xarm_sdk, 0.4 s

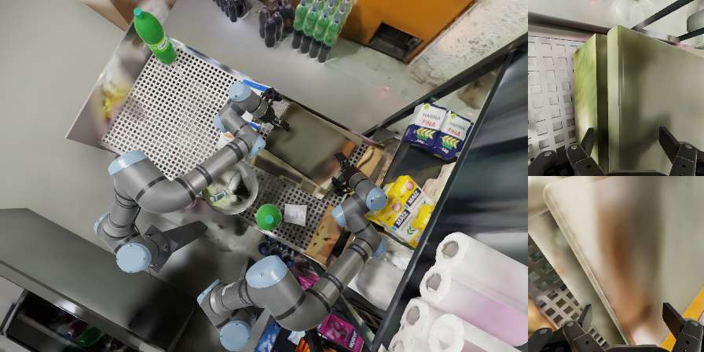R 817 -208 117, 33 49 -81, 30 76 58, 88. L 800 90 113, 15 -58 -80, 1 -81 59, 82. Camera 493 -39 1333, 6 5 -100, 58 -81 -1
right.set_servo_cartesian([816.8, -208.3, 117.2, 144.2, 6.1, 154.3])
right.set_gripper_position(850)
left.set_servo_cartesian([799.9, 90.1, 112.7, 143.4, -6.6, 5.4])
left.set_gripper_position(799)

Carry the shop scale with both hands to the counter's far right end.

right.set_servo_cartesian([816.0, -200.4, 112.8, 143.5, 5.8, 154.7])
left.set_servo_cartesian([799.8, 82.9, 110.3, 142.7, -6.7, 4.9])
left.set_gripper_position(792)
